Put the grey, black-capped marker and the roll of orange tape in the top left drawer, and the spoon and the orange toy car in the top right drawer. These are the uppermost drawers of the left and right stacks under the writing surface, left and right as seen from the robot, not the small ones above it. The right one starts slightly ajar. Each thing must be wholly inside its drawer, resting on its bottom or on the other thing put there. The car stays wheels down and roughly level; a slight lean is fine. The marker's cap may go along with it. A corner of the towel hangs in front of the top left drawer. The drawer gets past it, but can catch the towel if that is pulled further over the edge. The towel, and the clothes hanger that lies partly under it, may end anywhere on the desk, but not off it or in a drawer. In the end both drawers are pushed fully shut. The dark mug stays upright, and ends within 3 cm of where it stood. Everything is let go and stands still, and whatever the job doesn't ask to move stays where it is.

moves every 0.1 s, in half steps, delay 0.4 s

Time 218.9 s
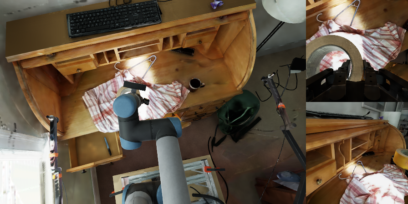C571 R485705325507590543598502481024

R471526470
R471528470500496500490
R471528470
R471528470500496500490
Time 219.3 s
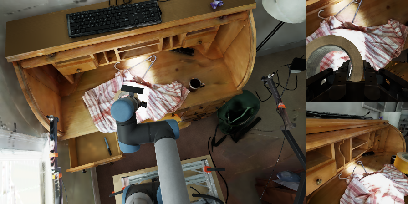C571 R482707322506590543598502482024

R477524475
R477524475500496500490
R477526475
R476528473499496501490
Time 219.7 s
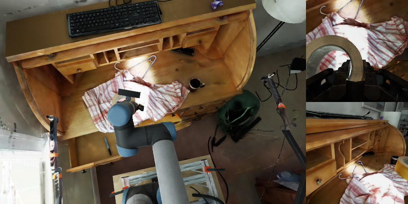C571 R479710319505590543599502483024

R475530472
R473532470499496501490
R471534470499494499490
R471534470
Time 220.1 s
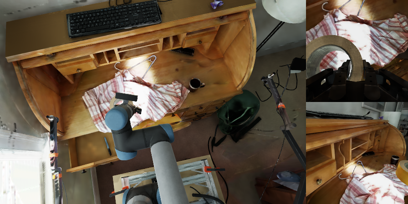C571 R476713316505590543599502485024

R471534470
R477526475
R479526476500496500490
R479528476
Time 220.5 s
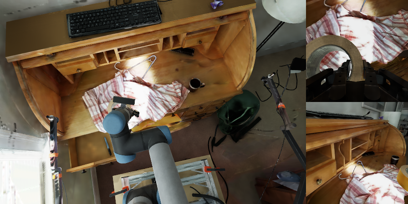C571 R472717313504590543599502487024

R476530473
R475532472499496501490
R473532470
R473534470499496501490
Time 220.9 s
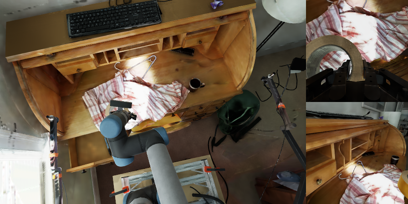C571 R469720310504590543599502488024

R473534470500494500490
R473534470
R479528476
R479528476
